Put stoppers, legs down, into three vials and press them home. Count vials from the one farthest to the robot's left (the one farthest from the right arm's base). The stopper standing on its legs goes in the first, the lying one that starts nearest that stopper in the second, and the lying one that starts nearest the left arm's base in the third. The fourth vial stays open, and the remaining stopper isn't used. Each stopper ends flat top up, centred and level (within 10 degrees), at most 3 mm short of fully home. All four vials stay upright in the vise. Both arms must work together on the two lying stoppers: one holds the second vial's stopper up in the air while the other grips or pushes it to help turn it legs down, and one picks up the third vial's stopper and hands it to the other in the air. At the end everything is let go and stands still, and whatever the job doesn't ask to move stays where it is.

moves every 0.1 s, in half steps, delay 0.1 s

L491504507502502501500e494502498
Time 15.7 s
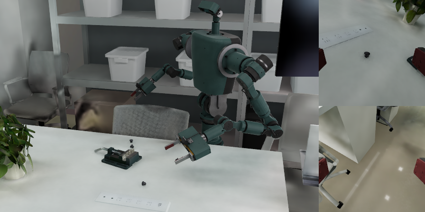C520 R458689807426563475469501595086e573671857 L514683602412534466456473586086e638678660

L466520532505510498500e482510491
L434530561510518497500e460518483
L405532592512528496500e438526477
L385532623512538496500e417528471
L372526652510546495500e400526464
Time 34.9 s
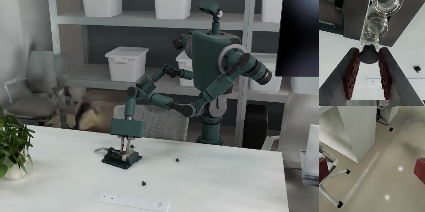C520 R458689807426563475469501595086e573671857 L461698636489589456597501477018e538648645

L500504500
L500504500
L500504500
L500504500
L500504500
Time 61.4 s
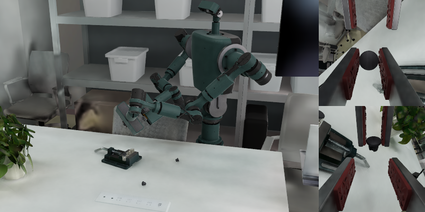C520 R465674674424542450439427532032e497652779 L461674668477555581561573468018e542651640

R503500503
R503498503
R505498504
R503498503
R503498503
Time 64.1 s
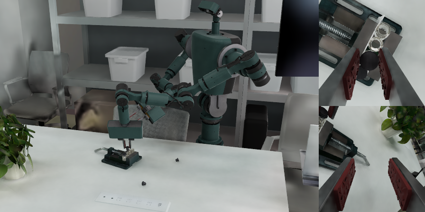C520 R467673675424542450439427532032e497653780 L464694643502593537600499497018e532634642

hold
L500504500
L500506500
L498506499
L498506499
L498506499
L498506499
L498506499
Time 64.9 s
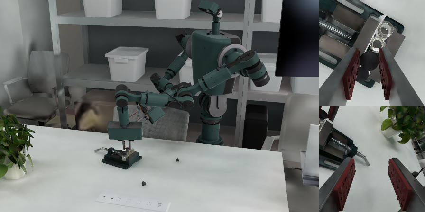C520 R467673675424542450439427532032e497653780 L464696643502593537600499497018e532634641

L498506499
hold
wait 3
L503502499
L501504498
L500506500
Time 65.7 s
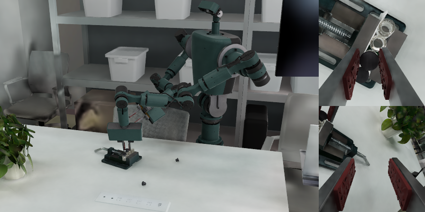C520 R467673675424542450439427532032e497653780 L464697643502593536600499497018e532634641

L500506500
L500506500
hold
L500504500
L500506500
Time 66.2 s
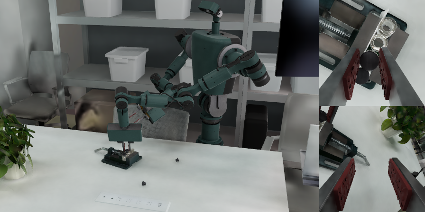C520 R467673675424542450439427532032e497653780 L464698643502593536600499497018e532634641

L500504500
L501504498
L501506498
L500504500
L500504500
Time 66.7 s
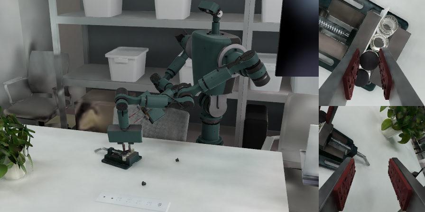C520 R467673675424542450439427532032e497653780 L464699643502593537600499497018e532634641

hold
L500504500
hold
L500504500
hold
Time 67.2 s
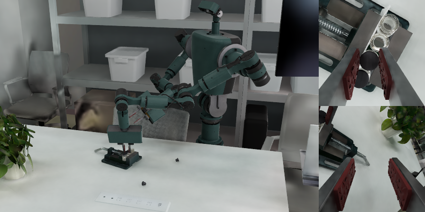C520 R467673675424542450439427532032e497653780 L464700643502593537600499497018e532635641

hold
hold
hold
L502498501
hold
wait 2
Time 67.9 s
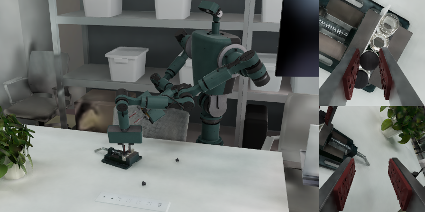C520 R467673675424542450439427532032e497653780 L464700643501593537600500497018e532635641

hold
L500500500500500500514
L500500500500500500509
hold
hold
hold
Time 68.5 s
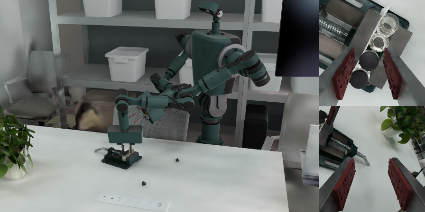C520 R467673676424542450439427532032e497653780 L464700643501593537600500497027e532635641

hold
hold
L499488502
L500474504
L499482502
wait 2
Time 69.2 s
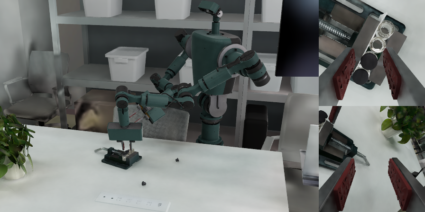C520 R467673676424542450439427532032e497653780 L464697643502593537600500497027e532635641

hold
L500500500500500500480
L500500500500500500480
L498500499500500500494
L498502499
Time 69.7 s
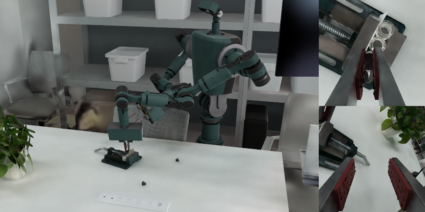C520 R467673676424542450439427532032e497653780 L464697643502593537600500497005e532634641

L500504500
L500506500
hold
L500504500
L500506500
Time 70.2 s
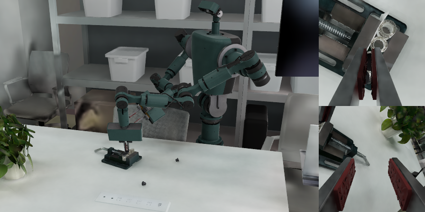C520 R467673676424542450439427532032e497653780 L464697643501593537600500497004e532634641

L500506500
L500504500
L501506498
L501506498
L500506500
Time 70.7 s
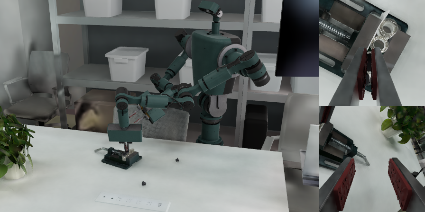C520 R467673676424542450439427532032e497653780 L464699643501593537600500497004e532635641

L500506500
L500504500
L500504500
L500506500
L500500500
L500500500
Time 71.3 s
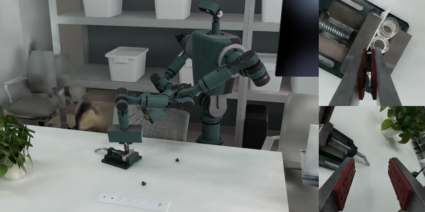C520 R467673676424542450439427532032e497653780 L464699643501593537600500497004e532635641

hold
hold
L500488500500500500528
L500474500500500500528
L519456501500500500514
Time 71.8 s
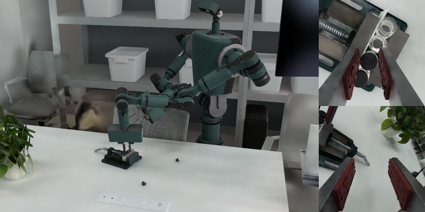C520 R467673676424542450439427532032e497653780 L465697643502593537600499497032e533636642

L537440503
L524468505
L505496504
L500502500
hold
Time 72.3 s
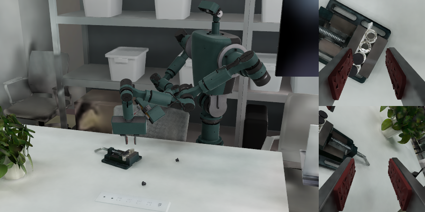C520 R467673676424542450439427532032e497653780 L469689644501593537600500497032e534638645

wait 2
L500500496499502502500e501502496
L499500480496504505500e505510487
L500498460490508509500e509518476
L503496446484516513500e515528465
L507498443482522514500e521536455
L515500448479530516500e529540447
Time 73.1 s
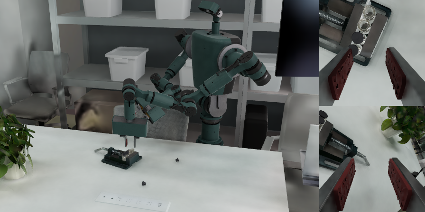C520 R467673676424542450439427532032e497653780 L469688633496596526598509485032e538644638

L524502460477538515500e536544445
L536510479477546510500e541544443
L548518499478556507500e545544442
L564528518480562503500e551542444
L581540535484566498500e554540448
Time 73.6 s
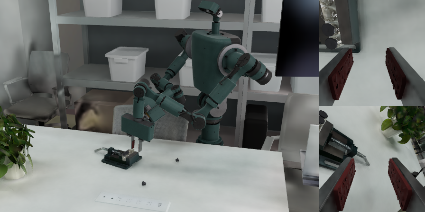C520 R467673676424542450439427532032e497653780 L480691629493599508578511439032e548655624

L596548547488568491500e554536452
L607550551492566488500e553530456
L614550550495564485500e551526462
L612544544500556483500e544520468
L599536538501546485500e538516474
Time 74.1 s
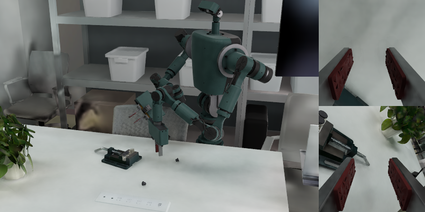C520 R467673676424542450439427532032e497653780 L508703643507600503528501404032e561663613

L578526525501534487500e528512483
L546514513501518492500e517506489
L518504505501506498500e507502494
hold
hold
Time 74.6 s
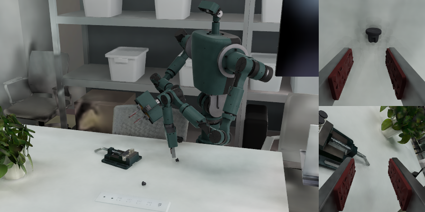C520 R467673676424542450439427532032e497653780 L519707647514599502511500401032e566665610

hold
hold
L501504498500500500492
L503506499499502502492
L503506499
L503506499
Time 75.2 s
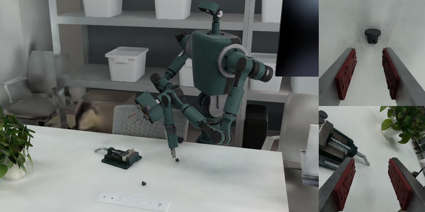C520 R467673676424542450439427532032e497653780 L519708647513599501511500401025e567666610

L503506497499502502500e512514513
L503506497e514516514
L504506501
L504506500501502503500
L504506500
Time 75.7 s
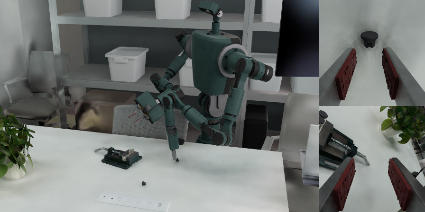C520 R467673676424542450439427532032e497653780 L520709647511599501509500400025e569668611

L504506500
L503504499e508510512
L501504498e507512515
L500506500
L500506500
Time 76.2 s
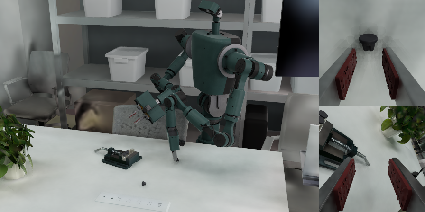C520 R467673676424542450439427532032e497653780 L521710646511599501509500400025e571669612

L502506501
L502506501
L500506500
L500506500
L502506501e508510512
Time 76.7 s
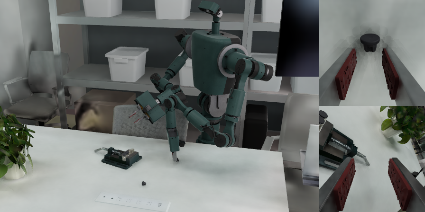C520 R467673676424542450439427532032e497653780 L521712646510599502509501400025e572670612

L502506501e508510514
L502506501
L500506500
L500508500
L500504500
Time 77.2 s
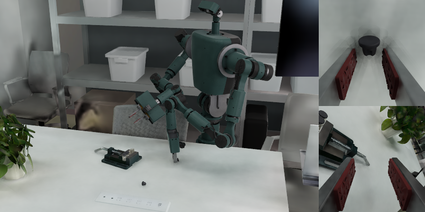C520 R467673676424542450439427532032e497653780 L521713646510599502509501400025e573671614

L500502500
L500504500
L500504500
L500504500e507508509
L502504501e507508511
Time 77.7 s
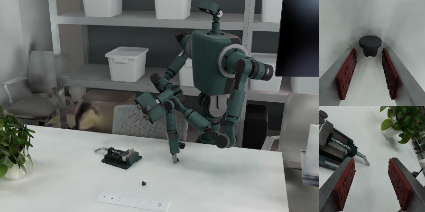C520 R467673676424542450439427532032e497653780 L521714646510599501509501400024e573671614

L500500500
L500500500
L502500501
L502496501
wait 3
L500500500500500500484
L502498501500500500484
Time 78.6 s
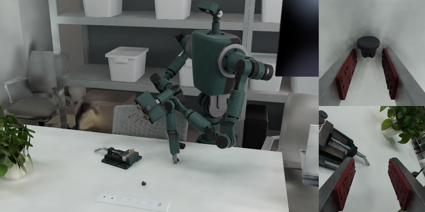C520 R467673676424542450439427532032e497653780 L521714646510599501509500400013e574672615

L503498499500500500495
hold
hold
hold
L500486500
L500470500
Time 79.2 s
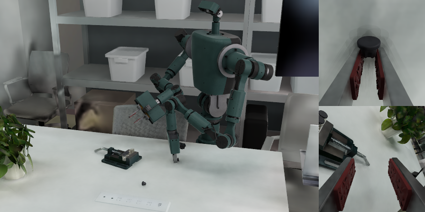C520 R467673676424542450439427532032e497653780 L522713646511599501509500400011e572672615

L493458502
L486450503
L483448504
L486448503
L491470501
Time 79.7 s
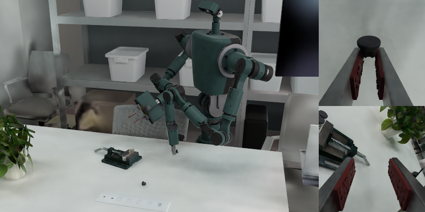C520 R467673676424542450439427532032e497653780 L519700646511599501509500400011e567669617

L497492501
hold
hold
R504502495499498497500 L488498498504496500500
R506502489497494497500 L475494497510492497500
R504500489498494499500 L474492496510492497500
